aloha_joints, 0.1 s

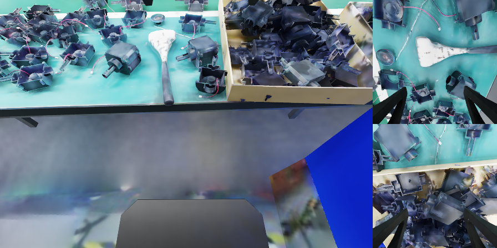R joints -103 19 105 -53 -106 51 88, 673 -125 145, 0 1 -100, 99 -13 0, 79. L joints 103 -18 -105 53 105 -51 -88, 671 111 144, 0 -1 -100, -100 -9 0, 80. Torso joints 180. Base. Camera 219 27 316, 51 -1 -86, 0 -100 0
[1.797, -0.315, -1.827, 0.926, 1.837, -0.896, -1.543, 0.80, -1.800, 0.337, 1.837, -0.924, -1.841, 0.886, 1.543, 0.79, 0.180, 0.000, 0.000, 0.000]

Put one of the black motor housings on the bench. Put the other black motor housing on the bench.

[1.797, -0.315, -1.827, 0.926, 1.837, -0.896, -1.543, 0.80, -1.800, 0.337, 1.836, -0.924, -1.841, 0.885, 1.543, 0.79, 0.180, 0.010, 0.002, 0.000]
